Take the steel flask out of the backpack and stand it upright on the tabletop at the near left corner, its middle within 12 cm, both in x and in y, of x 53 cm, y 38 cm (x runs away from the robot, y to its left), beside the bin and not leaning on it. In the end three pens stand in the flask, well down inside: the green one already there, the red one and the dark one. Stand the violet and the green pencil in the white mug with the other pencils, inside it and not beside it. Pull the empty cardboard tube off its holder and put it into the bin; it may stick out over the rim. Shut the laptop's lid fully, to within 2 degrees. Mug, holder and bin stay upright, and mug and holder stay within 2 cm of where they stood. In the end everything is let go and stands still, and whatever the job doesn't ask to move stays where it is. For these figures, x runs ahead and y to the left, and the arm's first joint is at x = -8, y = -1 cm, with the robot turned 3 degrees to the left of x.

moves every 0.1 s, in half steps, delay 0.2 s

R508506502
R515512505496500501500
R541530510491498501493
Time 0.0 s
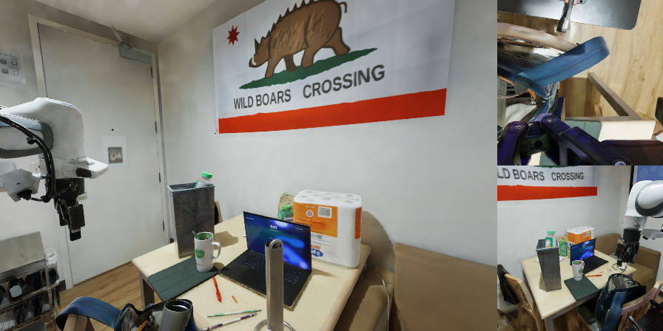C507 R379560380484598512420480556088e328479271

R566546518487498502493
R597564526480496502488
R618576530475494505494
R631584536471492506488
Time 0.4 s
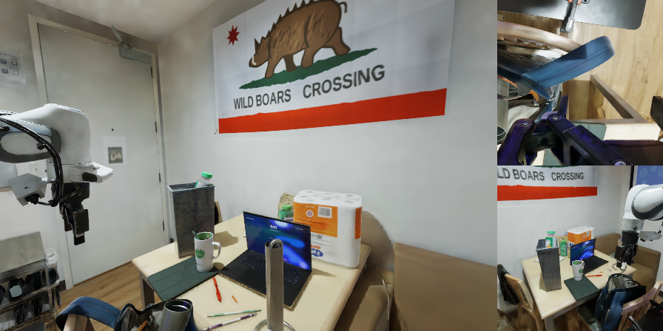C507 R382565381483598509420481557081e331475276

R638590541470492508493
R641594546469492507487
R641594546469492507493
R641594546469492507487
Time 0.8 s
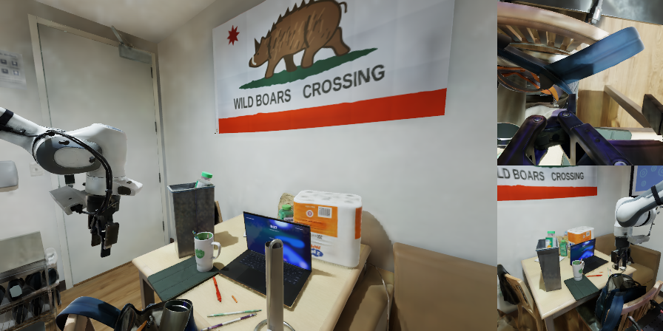C507 R398576384481598498419486557067e344466297

R641594546471492506493
R643594544471492506487
R642592542471492506494
R632584539471492506490
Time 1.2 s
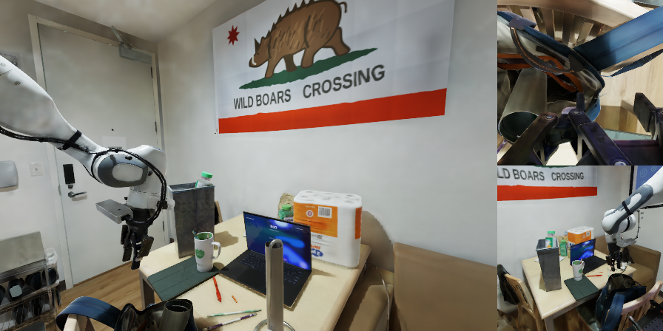C507 R415590389479596483418492557052e362465321

R622576533473492506495
R604560528475494505491
R589548523479494506500
R568530517484494504500
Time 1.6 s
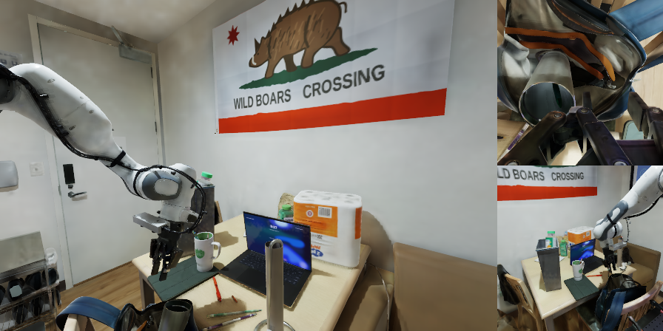C507 R432603394478593472417497556041e378473341

R553516512489496503500
R536502505491496501500
R523492499493496502500
R518486497495496503500
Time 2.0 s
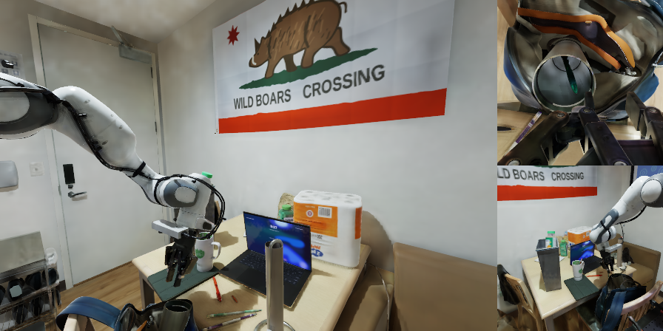C507 R440610397477591466417499555037e386481350

R514486494495496503500
R513486493
R513490493
R512492495
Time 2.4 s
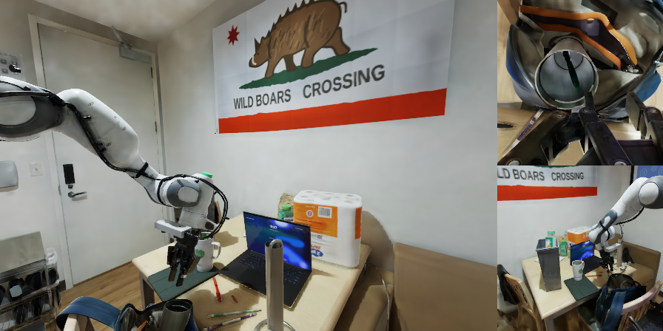C507 R441610398476591465417499555037e387482351

R508496496
R504500499
hold
hold
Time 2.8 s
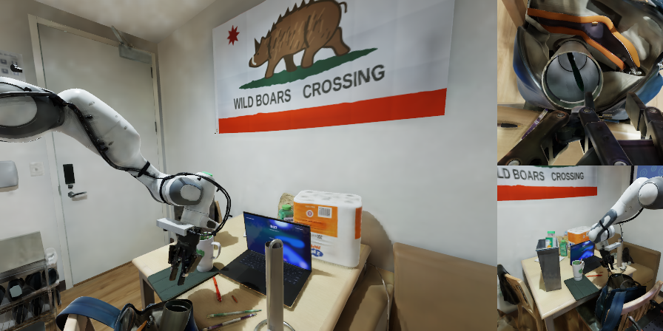C507 R442609397476590463416500554037e387482351

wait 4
R497504497
R494508492501496498500
R489524482503490499500
R482540471503486497500
R478554468505486497500
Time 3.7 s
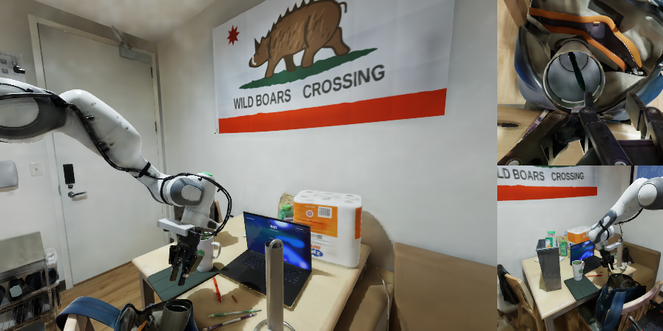C507 R443609397476590462415500553037e388483351

R477558468506486495500
R477554474505490497500
R480550477505494497500
R484544485505496497500
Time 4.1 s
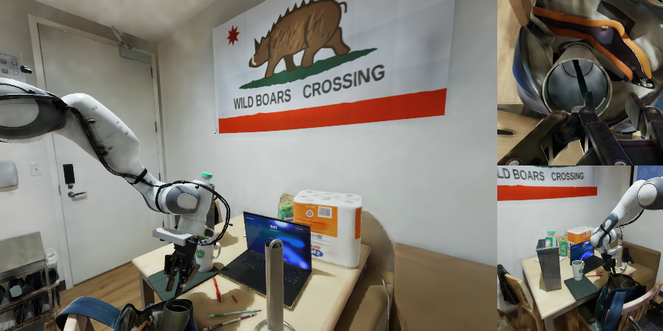C507 R441615393478589461412500548037e388483351

R487542488506498495500
R490532491506500495500
R492526491506500495500
R495516494
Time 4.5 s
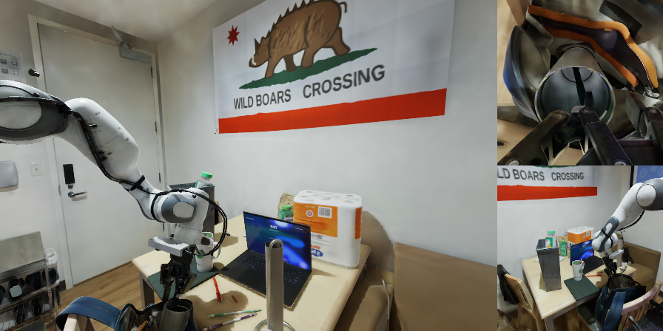C507 R439621390479589460411500546037e388483352

R497510497
R499508497503500497463
R499508497503500497463
R499508497503500497466
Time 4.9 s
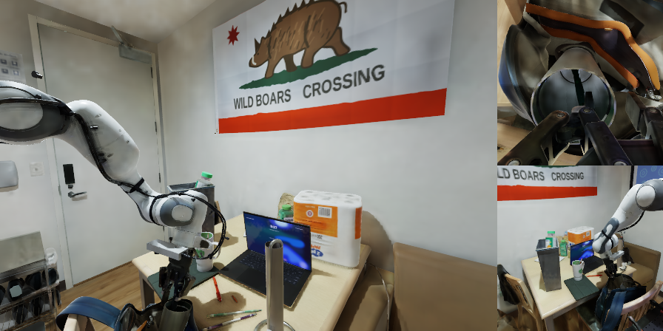C507 R438623389479590461411500546036e388484352

R499506497503500497476
R499504497503502497485
R499500497503502499494
R497498497503502499495
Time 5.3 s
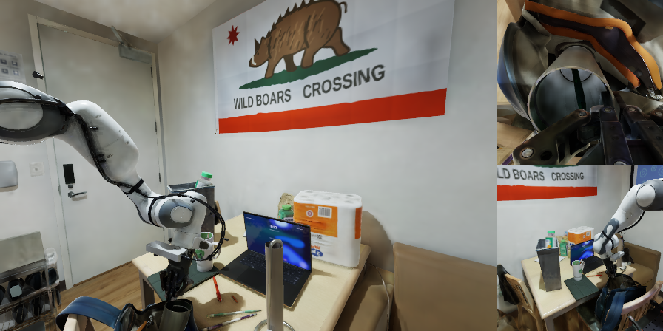C507 R438624389480590461411500545006e388484352

R499498497501502498495
R499498497501502498495
hold
hold
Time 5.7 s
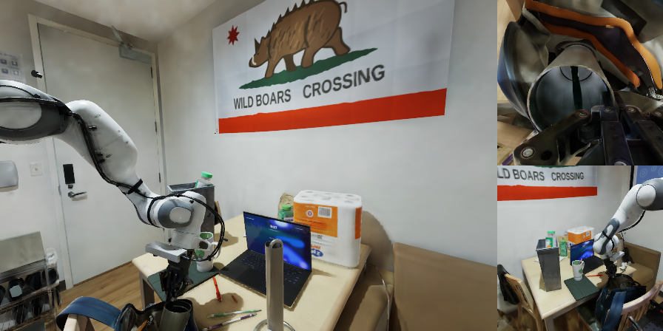C507 R438624389481590462411500545005e388483352

hold
hold
hold
hold
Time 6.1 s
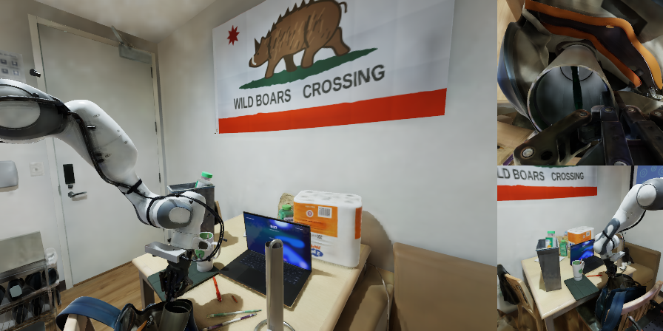C507 R438624389481591462411500545005e388483352

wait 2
R499490502
R502482507
R507458517
R511434526
R517404539
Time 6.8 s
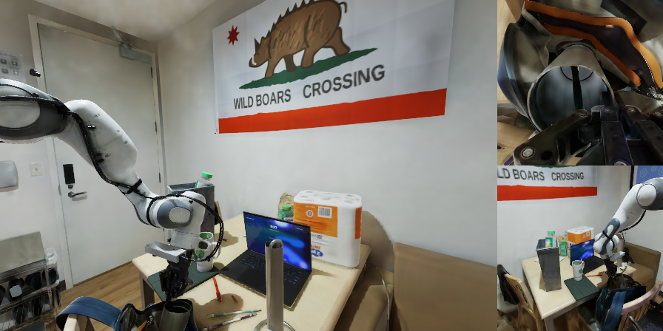C507 R438624389481591463411501546005e388483352

R523382549
R524366551
R520362550
R516354543501498503495
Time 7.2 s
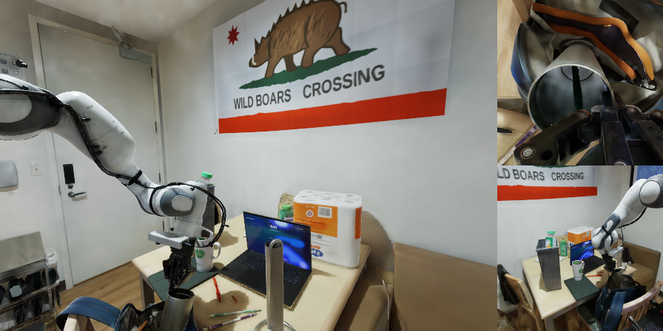C507 R441614393482591463411501546005e386481350

R510350536505496504495
R501346532508494502495
R494344527510492503495
R472360535511490504495
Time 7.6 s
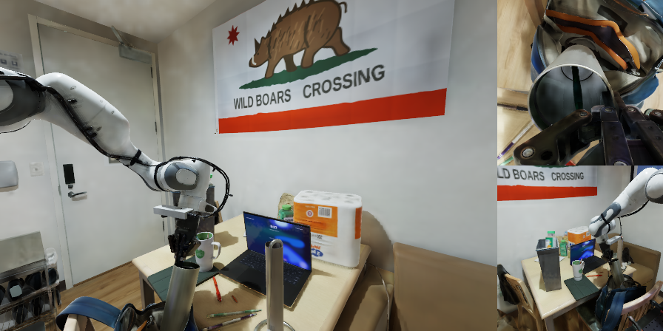C507 R445595398484592464411503546005e382477346

R453378544511488504495
R422412562511488504495
R397438575513488504495
R377464586511490504495
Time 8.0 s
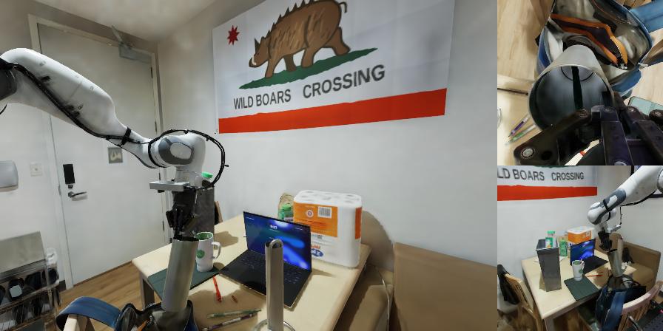C507 R443576402487594468410503544005e376472340

R364480588512492502495
R361490591512494502495
R364494594515494500495
R371496598516494501495
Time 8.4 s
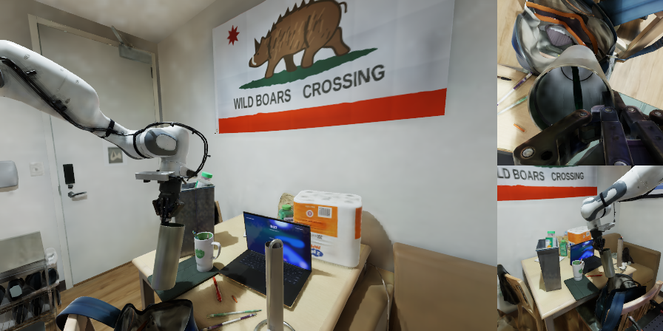C507 R426571414490596472408502539005e370470338

R377496600517494499495
R384498604517496499495
R387502609515496500495
R392506617515496500495
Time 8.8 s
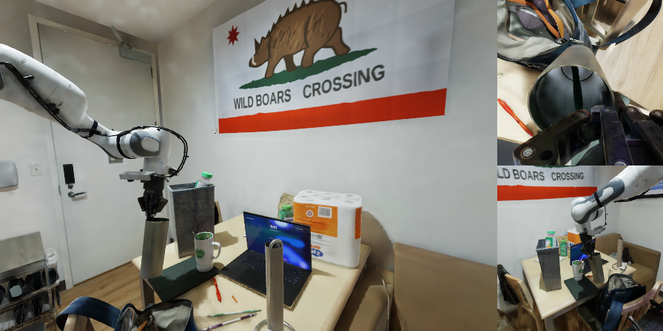C507 R410572427493597477407501536005e366469339

R400514626514494502495
R409520639514494502495
R414524649514494502495
R420528657512496502495
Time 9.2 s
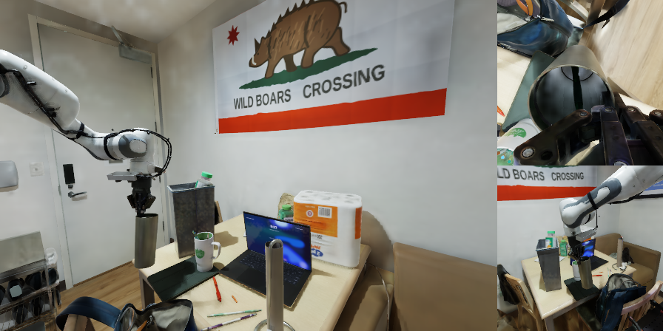C507 R391573442497599485406502533005e363470343

R425532661512494502496
R432534665511494499495
R435536668511494497495
R438538667511494497495
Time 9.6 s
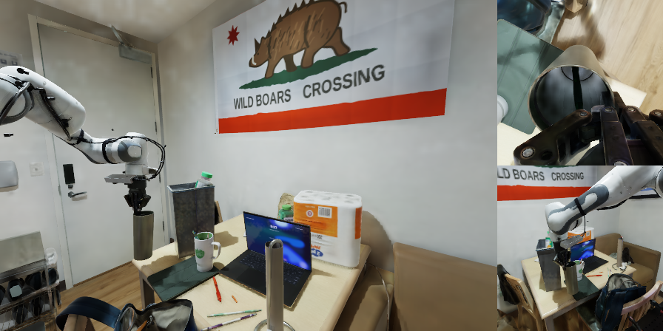C507 R378577460497600491405500531005e363475353

R436540667511494497495
R447550645509494499496
R458560623509494499495
R476568591506496500495
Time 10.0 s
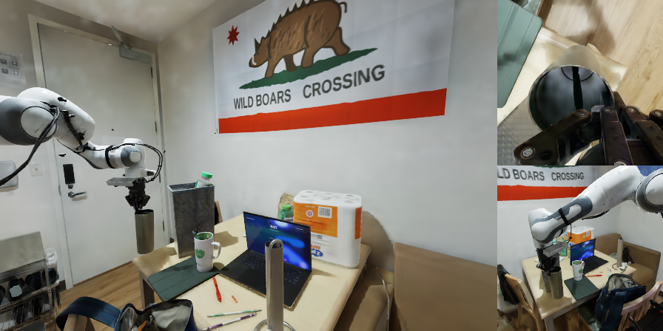C507 R368583480500600497404501528005e362485366

R489568568
R498552547
R501536536
R501518530
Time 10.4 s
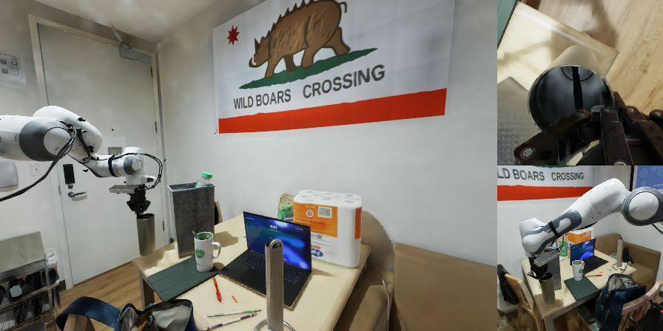C507 R364592489501600499404501526005e361493374

R501504525
R501498523
R501496523
R499498523
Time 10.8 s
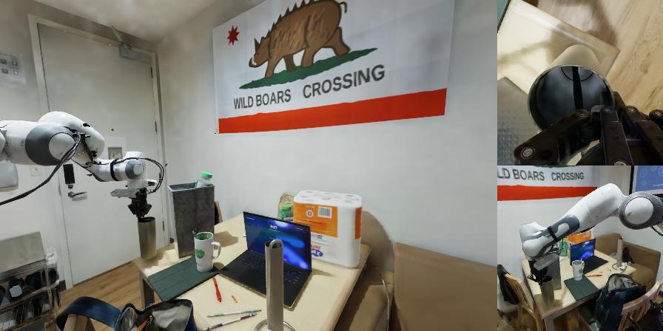C507 R364597491500600499404501526005e362496377

R500498521
R499500518
R498502512
R498502506
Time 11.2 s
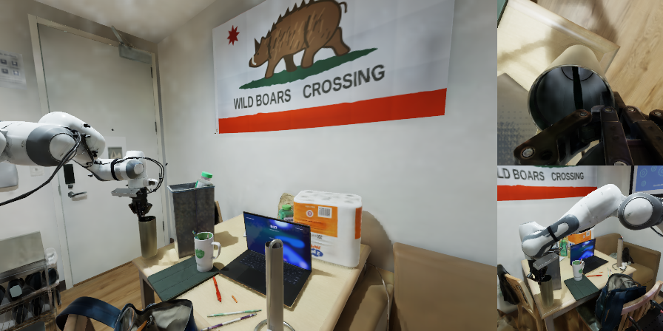C507 R364596493500600500404500527005e362497377

hold
hold
R500496494
R500496494
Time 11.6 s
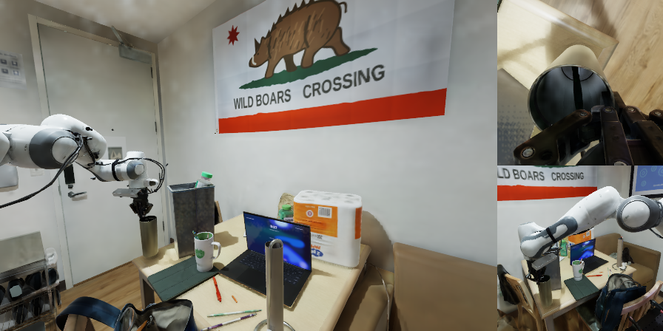C507 R364597495500600501404500526005e362498378

R500498494
R499498496
R499498496
hold
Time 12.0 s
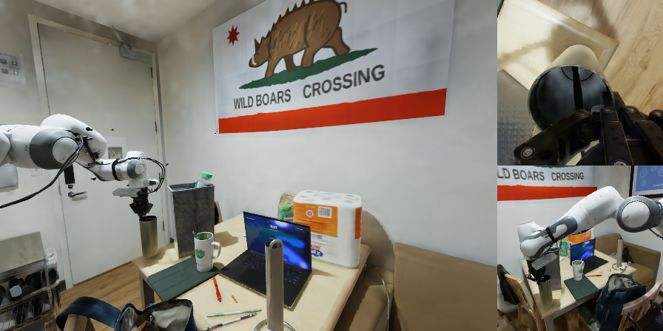C507 R364596494500600500404500526005e362499378

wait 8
R501504498
R501510498
R501516498
R501522498
R501528498
R502530501
R501530504
R501530509
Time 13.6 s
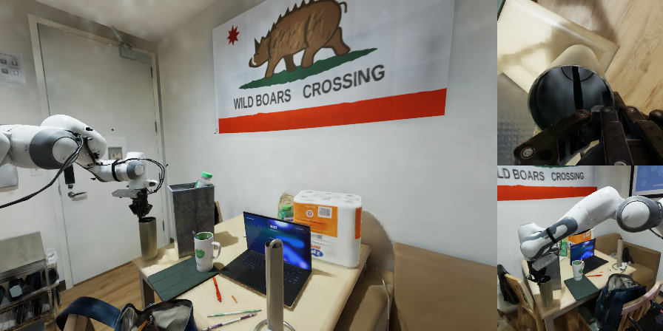C507 R364598493500600499403501526005e362499379

R503532511
R502536513
R504538516
R504538516
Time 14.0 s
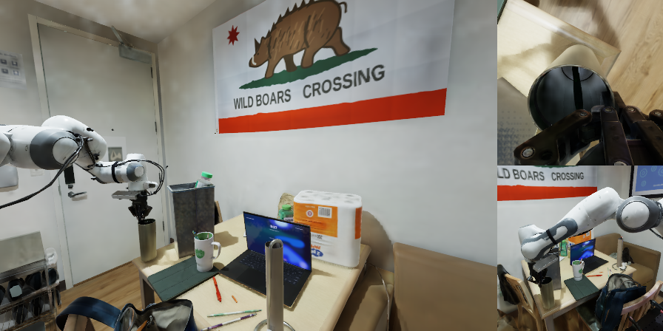C507 R363600492500600497403501526005e362499379

R504538516
R504542516
R500500500500500500495
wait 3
R500500500500500500525
R500500500500500500525
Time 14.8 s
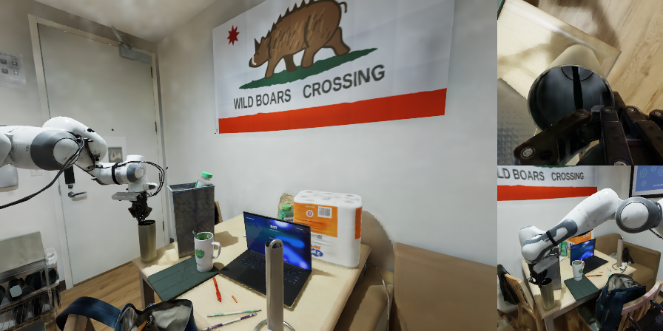C507 R363601492500600497403501526005e362499379

R500500500500500500523
R501504498500500500514
R501508498500500500505
R499510497
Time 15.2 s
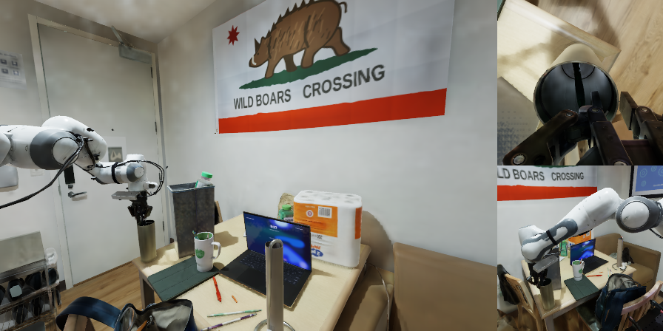C507 R363600492500600498403501526028e362499379

R499508497
R501508498
R500506500
R499504502
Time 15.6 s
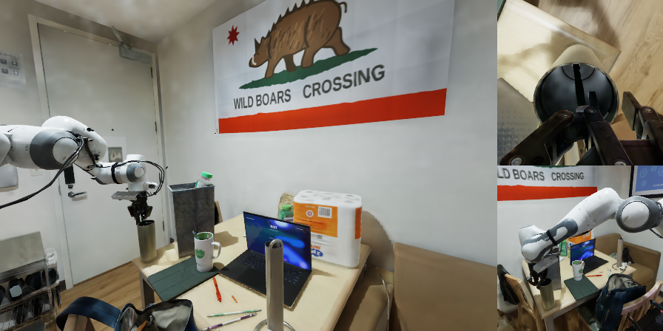C507 R363601492500600498403501526030e362499379

R501502504
R501502504
R501492504
R499482504
R499452504
R499424504
R510400495503502499500
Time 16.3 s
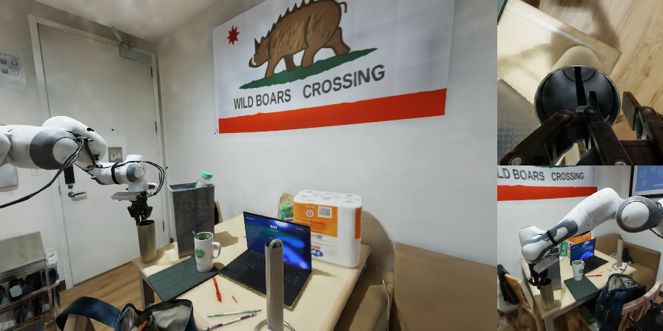C507 R363601491501600497403501526030e362499379

R520386481501506498500
R552400453509516490500
R580418431520528483500
R602440406525538479500
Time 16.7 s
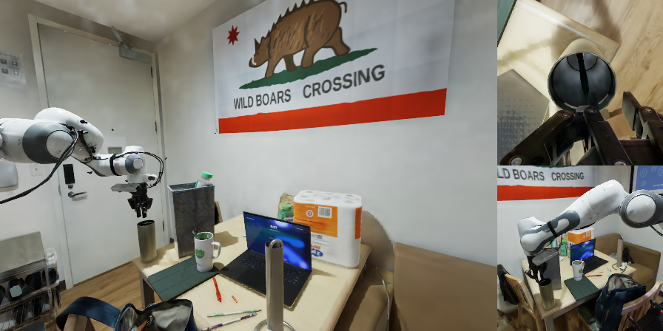C507 R365590492502600500404502526030e361495376

R615452387529542473500
R616456377531542474500
R612456374534542473500
R608456374535542473500
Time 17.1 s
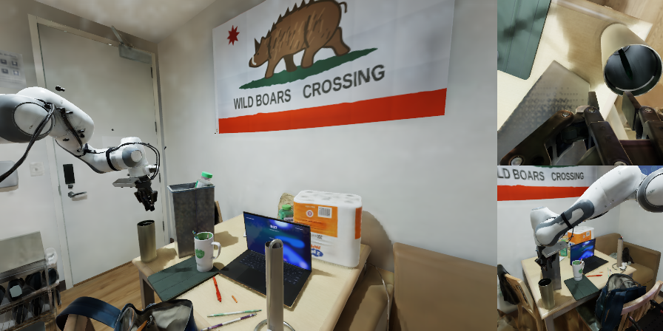C507 R382579484515598511410509543030e361481362

R605456376535542473500
R602456379537542476500
R602458385537540476500
R601458389537540476500
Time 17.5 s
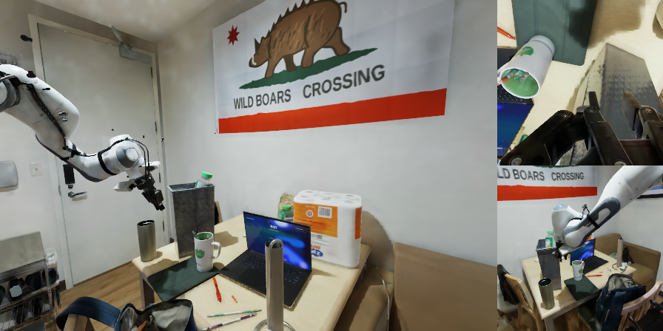C507 R400573470531593521421513560030e361472347

R604460394537540476500
R605462396539540476500
R606464401539538476500
R608466401536536478500
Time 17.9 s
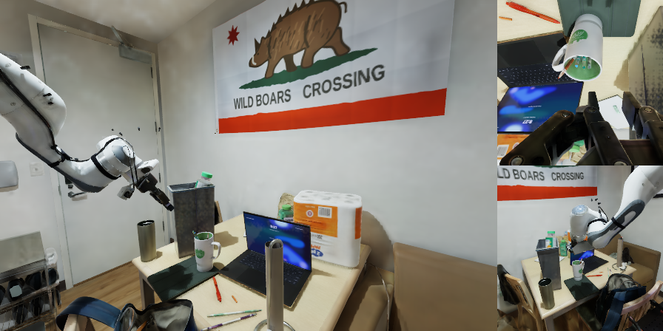C507 R419568454550582527438512577030e361467333

R609468404534532479500
R608470408525520487508
R610472408516510495508
R614474410511504499512
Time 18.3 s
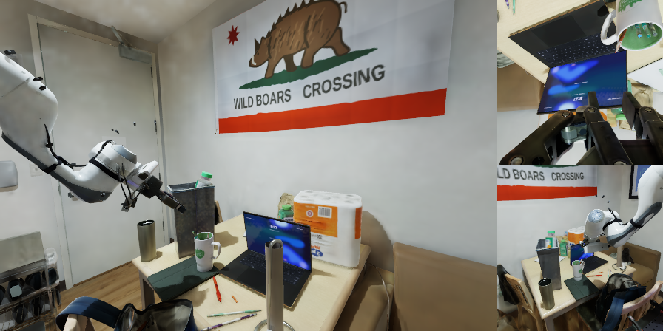C507 R438564439566570528455506589030e361465324

R616474408506502500506
R616478410504498499511
R615480412501496498506
R619482413501494496511
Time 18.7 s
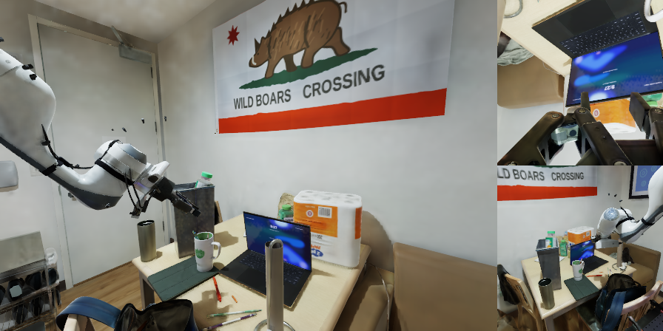C507 R458561422569567528462500592045e363464318

R624484417499494496506
R629486421499494496511
R636492425499494496506
R639496430497494495511
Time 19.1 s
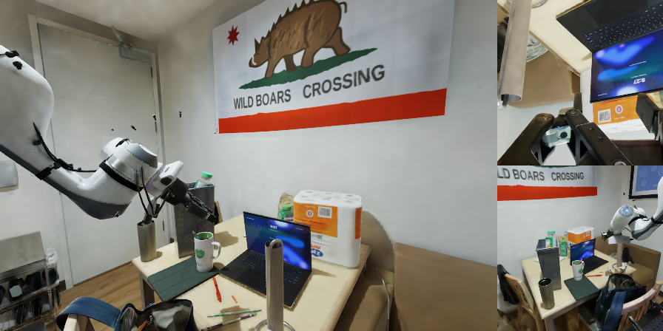C507 R475559406569567529462499593058e366465316

R643500431497494497506
R637502436497494497509
R633502443497494497500
R615502454497494495507
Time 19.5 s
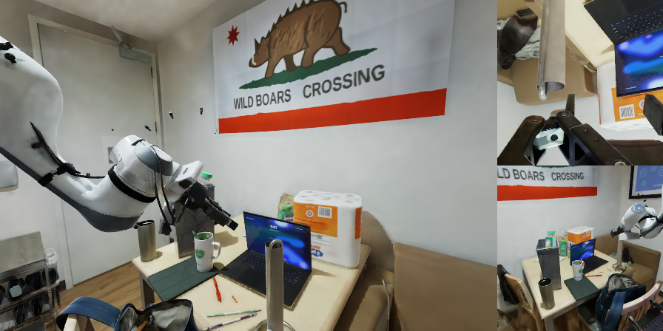C507 R491558392569566529462498592070e371466318

R599502464497494497500
R575502481499494497500
R557498492
R539496502
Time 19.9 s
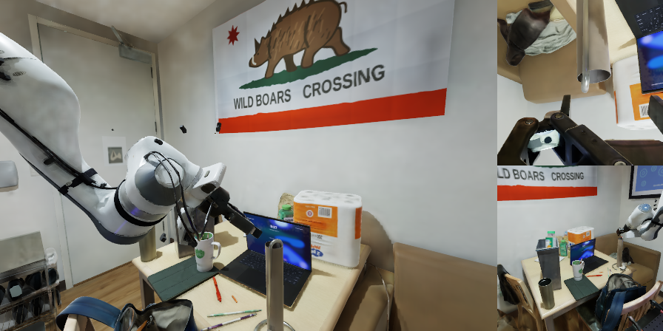C507 R508559380569566529462500592077e379468321

R527496508
R519496512
R517496514
R517496514
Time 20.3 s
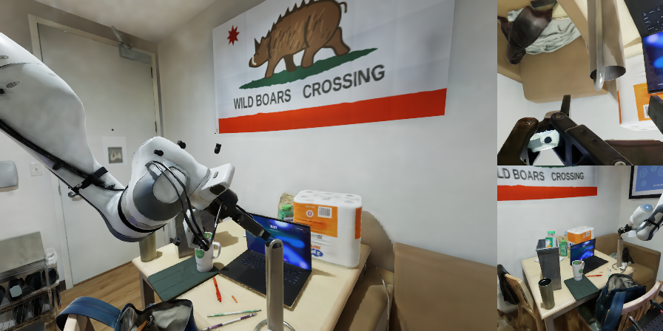C507 R512559378569566529461500592077e381469319

R515498511
R513500506
R510500503
R506500502
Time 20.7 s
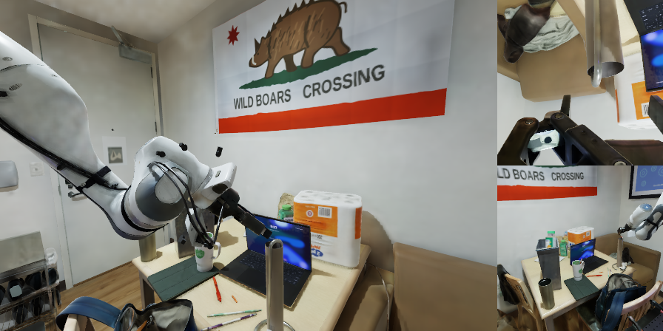C507 R513559380569566530460500592077e382469319

hold
hold
hold
hold
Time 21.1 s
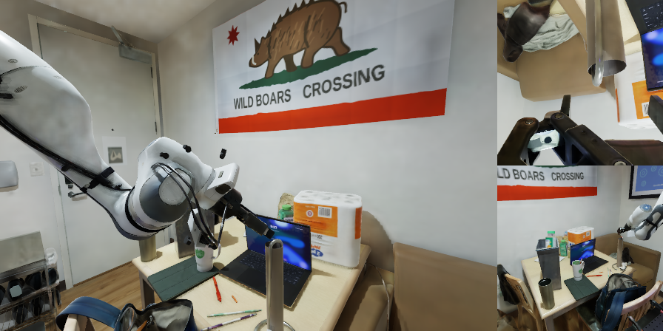C507 R514559380569566530460500591077e384470319

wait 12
R500508500
R502516501
R511538505
R520562510
R526584517
R535596523
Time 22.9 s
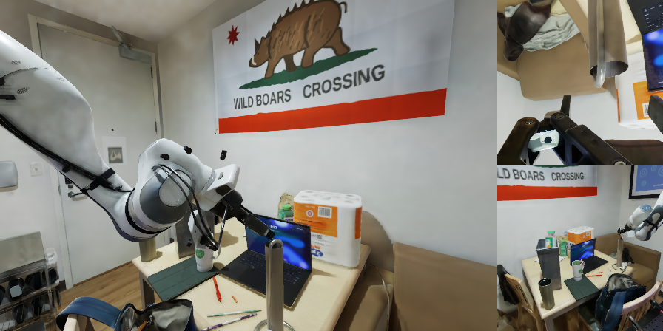C507 R515560380569566530459501591077e385471321

R540590525500502500495
R543580524501502498495
R540562519499500497492
R538548514
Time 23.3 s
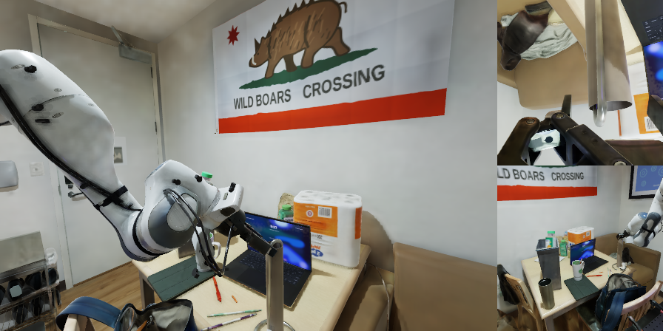C507 R516573381568567530460499592074e390475329

R531532509497498497495
R527520506
R521510506499500497487
R517506505499500497488
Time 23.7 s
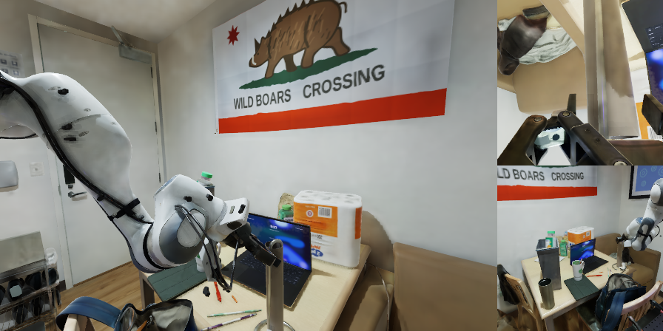C507 R519580383568567530460499592067e395479335

R515504505499500497491
R513504504
R513504504
R513504504
